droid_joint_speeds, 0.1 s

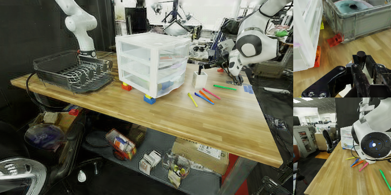R joints -20 44 3 -98 120 148 35, 763 -162 140, 85 23 -47, 26 -97 -1, 14. Camera 180 530 445, 74 -39 -54, -46 -89 1

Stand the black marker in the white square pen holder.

[0.00, 0.01, 0.00, 0.00, 0.06, -0.01, -0.07, 0.61]
